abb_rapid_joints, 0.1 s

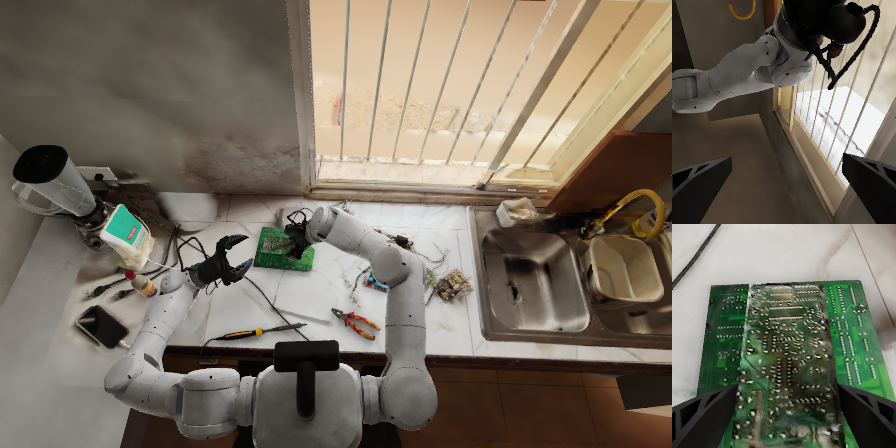R joints 7 -84 -45 -58 90 14 34, 528 87 46, 11 57 -82, 98 -18 0, 65. L joints 72 -33 -54 -78 91 24 76, 427 197 239, 28 -86 44, 96 28 -6, 89. Camera -82 -39 1280, 50 -3 -87, -2 -100 2
T_ROB_R: MoveAbsJ [6.7,-83.6,-44.6,-58.4,89.7,14.2,33.7], vmax, fine, tool0;
T_ROB_R: g_MoveTo 65.4;
T_ROB_L: MoveAbsJ [71.8,-32.8,-54.3,-77.8,91.0,24.4,75.8], vmax, fine, tool0;
T_ROB_L: g_MoveTo 88.5;

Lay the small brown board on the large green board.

T_ROB_R: MoveAbsJ [5.7,-83.9,-44.9,-57.7,89.5,13.7,33.6], vmax, fine, tool0;
T_ROB_R: g_MoveTo 24.8;
T_ROB_L: g_MoveTo 89.8;
